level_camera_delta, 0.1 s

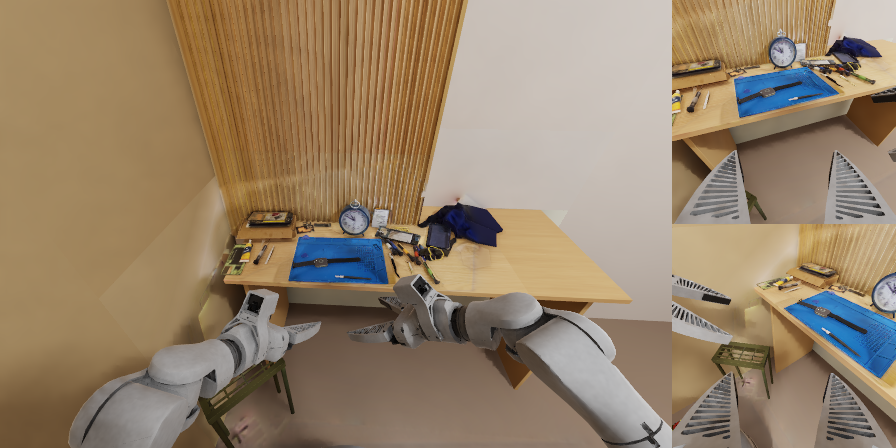R 79 573 403, -59 64 49, 65 0 76, 119. L -102 573 403, 30 62 73, 92 0 -38, 119. Base. Camera 662, 0 59 81, 100 0 0

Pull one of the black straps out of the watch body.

R500500500500500500501 L500500500500500500500 B509497501
